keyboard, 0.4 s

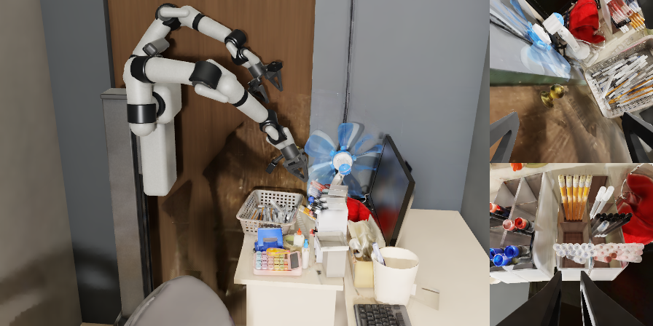R 212 666 1668, 50 86 -14, 27 0 96, 16. L 108 417 1895, 56 83 -7, -60 34 -72, 89. Camera 909, 0 34 94, 100 0 0

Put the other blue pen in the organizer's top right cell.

R> a14 r9 w3 x1
